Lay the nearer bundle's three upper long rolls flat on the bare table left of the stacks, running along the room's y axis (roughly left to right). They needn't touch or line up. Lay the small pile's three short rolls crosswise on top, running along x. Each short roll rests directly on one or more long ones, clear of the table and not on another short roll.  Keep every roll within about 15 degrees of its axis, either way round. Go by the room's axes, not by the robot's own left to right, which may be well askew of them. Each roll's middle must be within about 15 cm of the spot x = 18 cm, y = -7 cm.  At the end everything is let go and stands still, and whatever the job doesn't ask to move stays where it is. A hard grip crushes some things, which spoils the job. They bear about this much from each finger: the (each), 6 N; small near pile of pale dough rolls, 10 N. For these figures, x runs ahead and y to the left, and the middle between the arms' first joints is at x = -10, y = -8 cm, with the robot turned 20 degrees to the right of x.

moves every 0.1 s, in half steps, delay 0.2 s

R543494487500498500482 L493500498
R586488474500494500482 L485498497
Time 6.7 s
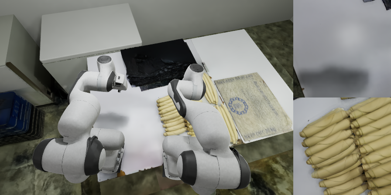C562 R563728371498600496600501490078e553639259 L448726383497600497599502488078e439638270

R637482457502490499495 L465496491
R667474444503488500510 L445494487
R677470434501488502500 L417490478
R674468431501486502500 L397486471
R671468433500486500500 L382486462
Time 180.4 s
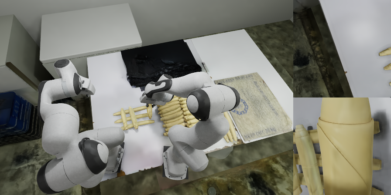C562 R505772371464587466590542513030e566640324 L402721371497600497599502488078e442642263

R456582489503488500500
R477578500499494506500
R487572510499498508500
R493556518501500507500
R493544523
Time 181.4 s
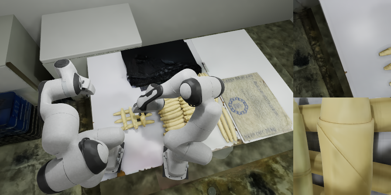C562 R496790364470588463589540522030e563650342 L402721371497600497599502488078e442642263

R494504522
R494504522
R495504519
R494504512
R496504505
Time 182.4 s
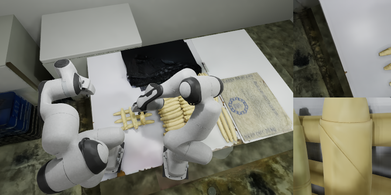C562 R495791367469589466589540523030e564652344 L402721371497600497599502488078e442642263

R502498499500500500510
R502498499500500500510
R502498499500500500507
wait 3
R506482505
R511466511
R519436518500500497500
R527410522502502496500
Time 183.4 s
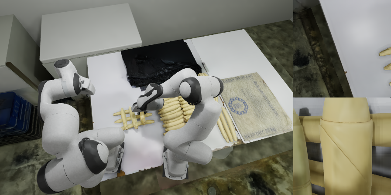C562 R495791367469589466589540523040e564651342 L402721371497600497599502488078e442642263

R522390508507502489500
R515380493514502482500
R510400474516500478500
R515428458516498472500
R523458452517496469500
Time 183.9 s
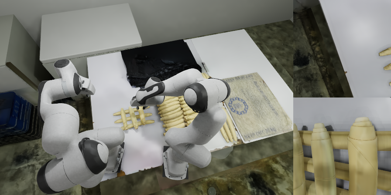C562 R492772372466589470589541520040e560643327 L402721371497600497599502488078e442642263

R530476457517496469500e276482274
R524464459523496462500e295516249
R504440456531498461500
R485420451533498467500
R480412448534500469500
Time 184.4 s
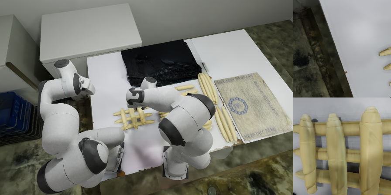C562 R489762363480595478594525523040e534637290 L402721371497600497599502488078e442642263

R493436462526502478500
R509464475516504488500
R523488490506506495500
R528502496
R524506494495506504500
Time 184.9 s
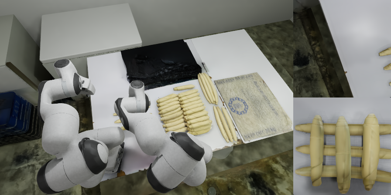C562 R485751358493599492596509527040e525643265 L402721371497600497599502488078e442642263

R518506494495504504500
R511506494
R506502495
hold
hold
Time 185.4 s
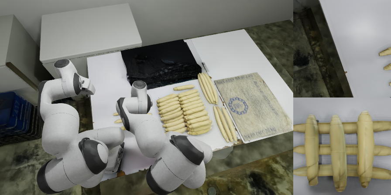C562 R488752357491599490597511524040e524644263 L402721371497600497599502488078e442642263

hold
hold
hold
hold
hold
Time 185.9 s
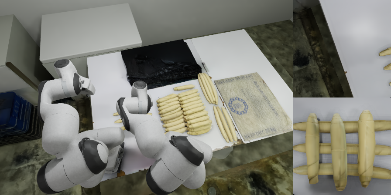C562 R488752357491599490596511525040e524644262 L402721371497600497599502488078e442642263

hold
hold
hold
hold
hold
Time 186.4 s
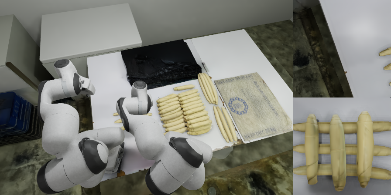C562 R488752357491599491596511525040e524645262 L402721371497600497599502488078e442642263

hold
hold
hold
hold
hold
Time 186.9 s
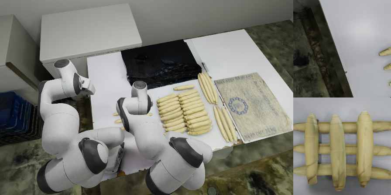C562 R488752357491599491596511525040e524645262 L402721371497600497599502488078e442642263

hold
hold
hold
hold
hold
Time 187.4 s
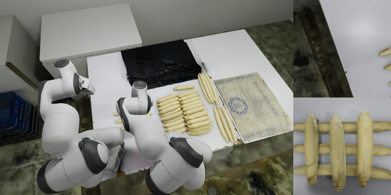C562 R488752357491599491596511525040e524645262 L402721371497600497599502488078e442642263

done
